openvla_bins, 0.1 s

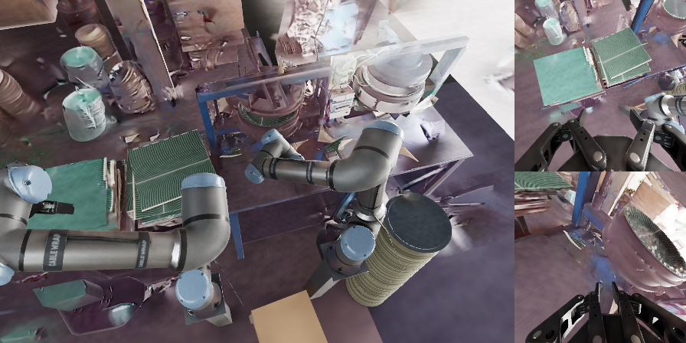R 78 -97 1392, -23 -21 95, 56 -83 -5, 29. L -575 112 815, 2 24 97, 100 3 -3, 88. Camera 1261, 0 -53 -85

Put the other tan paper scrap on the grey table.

140 124 143 124 122 142 80 128 128 128 128 128 128 255
